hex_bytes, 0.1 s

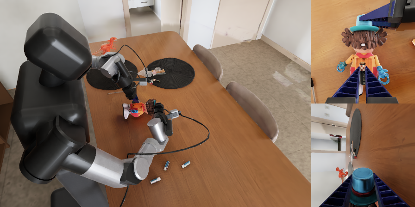R 19 862 811, 11 34 93, 15 92 -35, 46. L -110 814 813, 40 92 3, 6 0 -100, 13. Camera 931, -1 72 70, 100 1 0

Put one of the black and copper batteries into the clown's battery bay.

800800800800800800A337F88048317FA7FF814FFF
